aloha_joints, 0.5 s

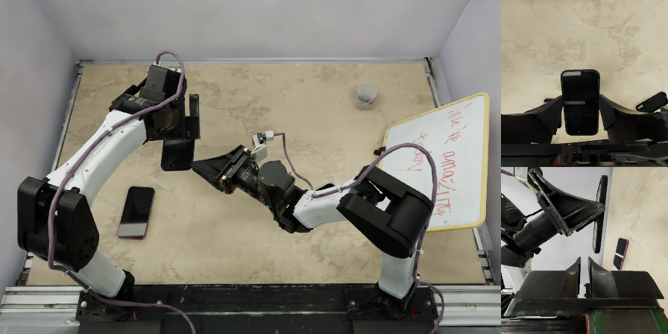R joints 54 107 44 63 0 87, 271 126 184, 59 81 -1, 3 -4 -100, 13. L joints -21 92 77 -40 -8 -18, 373 184 163, 56 -6 -83, -1 -100 7, 75. Camera -157 11 957, 48 0 -88, 0 -100 0
[-0.363, 1.610, 1.348, -0.701, -0.142, -0.320, 0.86, 0.936, 1.869, 0.776, 1.103, -0.003, 1.520, 0.15]

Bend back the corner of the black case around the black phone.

[-0.363, 1.617, 1.350, -0.704, -0.149, -0.323, 0.66, 0.945, 1.910, 0.800, 1.127, 0.015, 1.526, 0.13]
